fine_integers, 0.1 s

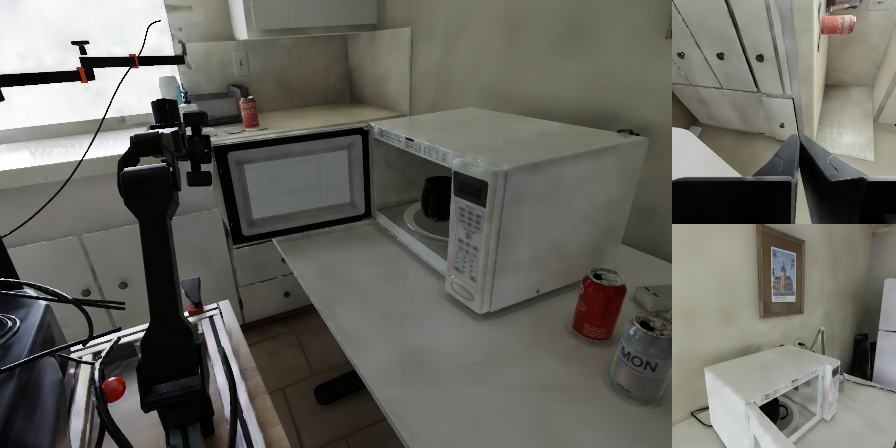R 180 620 274, 56 77 -31, 16 26 95, 0. Camera 56 -463 517, 36 83 -42, 90 -43 -6
17991,61969,27367,6732,21727,15717,0

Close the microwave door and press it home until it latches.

17753,59967,27203,6880,21899,15447,0
